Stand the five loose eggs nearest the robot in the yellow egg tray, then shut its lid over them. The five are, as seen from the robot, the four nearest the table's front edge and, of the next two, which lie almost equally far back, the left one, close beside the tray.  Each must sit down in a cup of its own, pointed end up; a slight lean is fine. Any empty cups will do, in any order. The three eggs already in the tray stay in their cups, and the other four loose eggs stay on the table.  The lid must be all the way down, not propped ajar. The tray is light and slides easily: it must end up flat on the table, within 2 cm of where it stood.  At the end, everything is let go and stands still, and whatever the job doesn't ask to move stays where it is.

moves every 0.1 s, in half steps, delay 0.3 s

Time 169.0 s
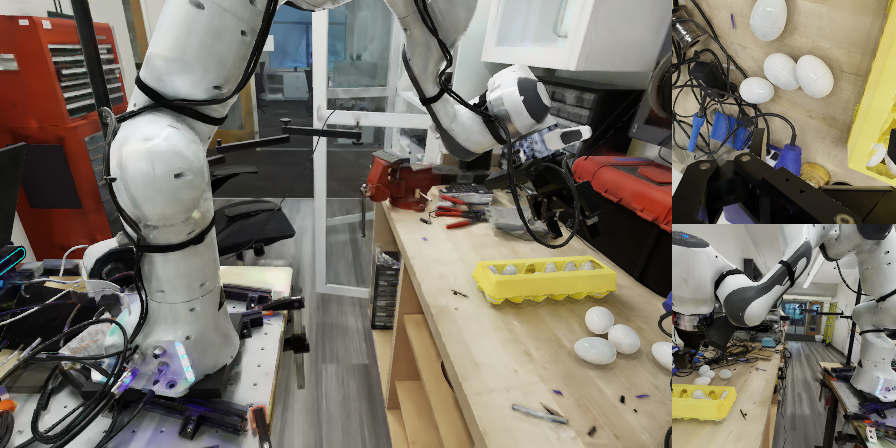C526 R617582403539582459489548587088e496473386

R500502500
R504504500
R506506503
R508504503
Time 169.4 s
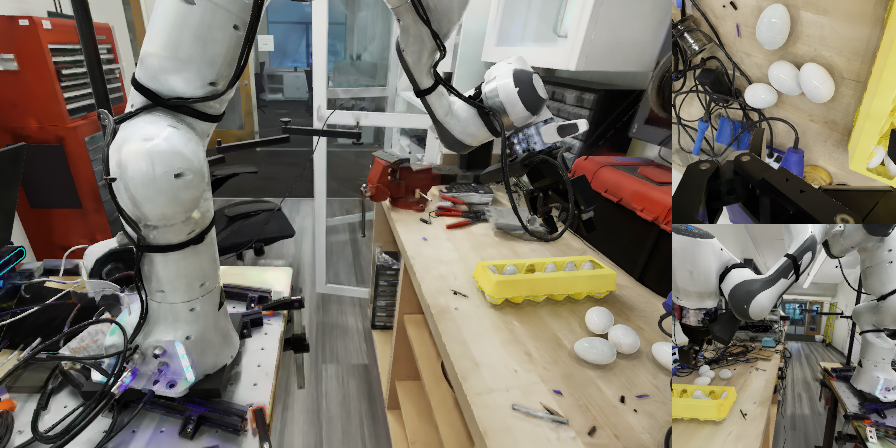C526 R615580402539582459490548587088e494472386

R508504503
R508504503
R508504503
R508504503
R508504503
R508504503
R508502503
R508500503
R506500503
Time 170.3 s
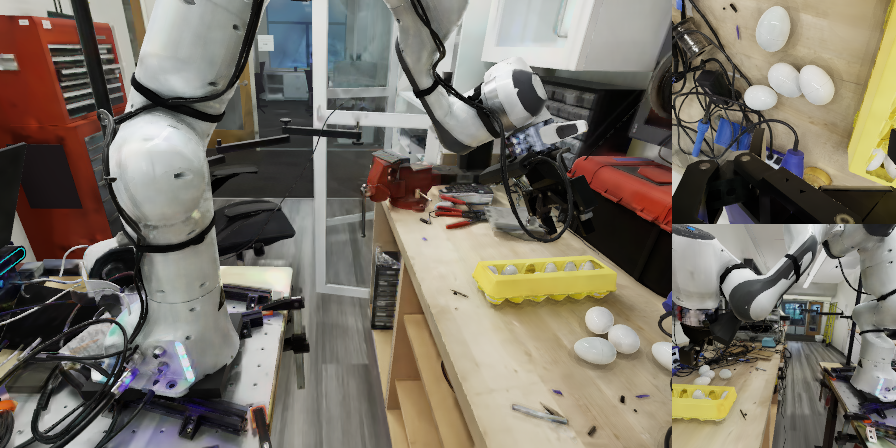C526 R615581402539583459489548587088e494472386

hold
hold
hold
hold
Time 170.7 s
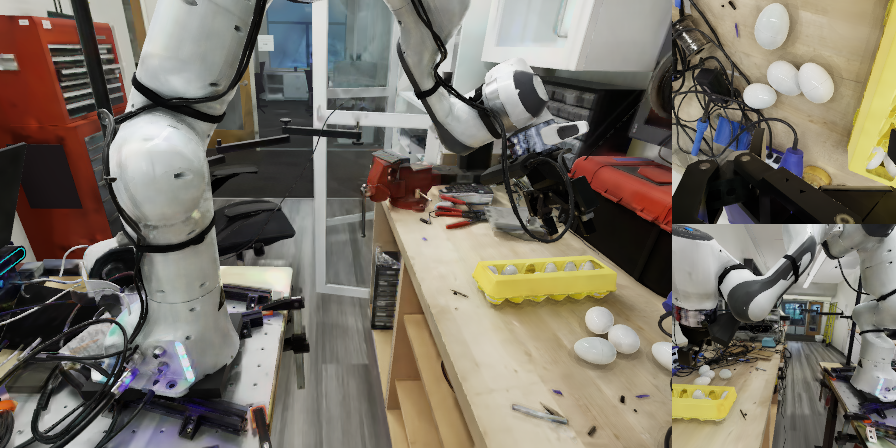C526 R616581402539582459489548587088e495472386

hold
hold
hold
hold
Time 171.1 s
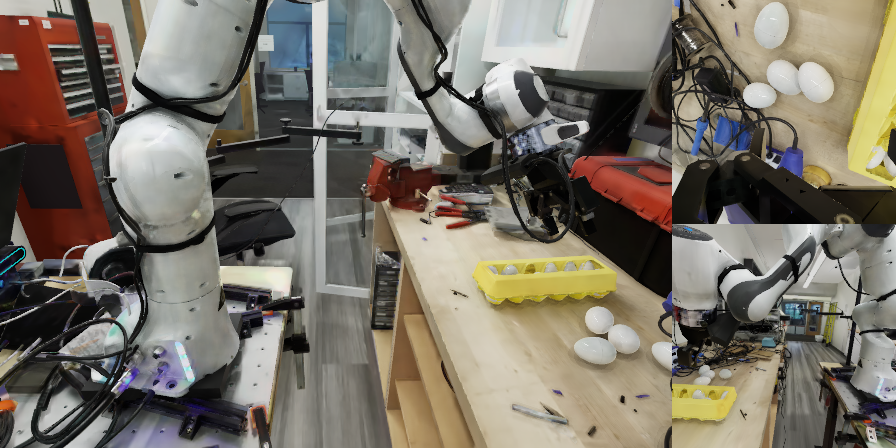C526 R616581402539582459489548587088e495472386

hold
hold
hold
hold
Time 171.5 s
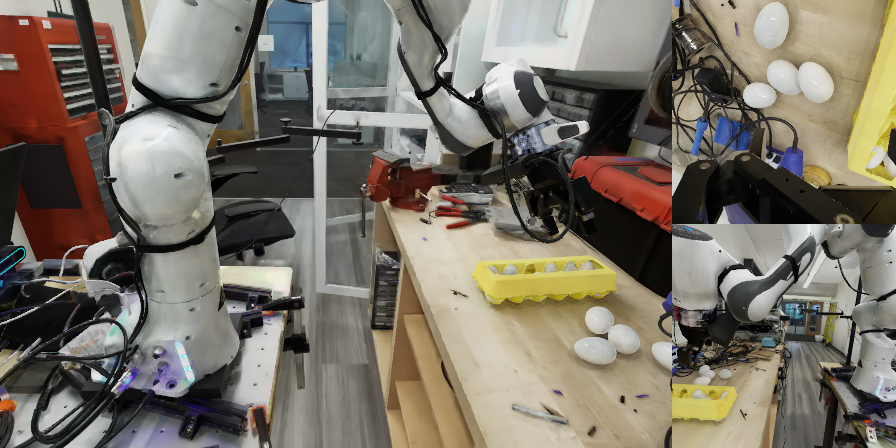C526 R616581402539582459489548587088e495472386

hold
hold
hold
hold
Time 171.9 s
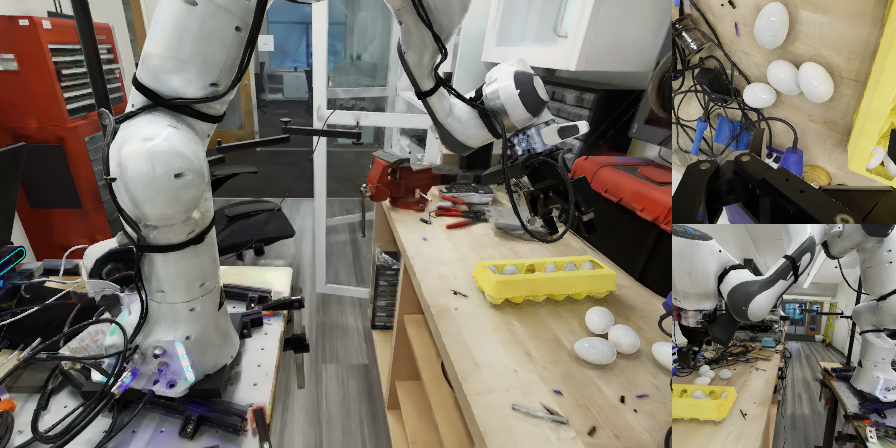C526 R616581402539582459489548587088e495472386

done
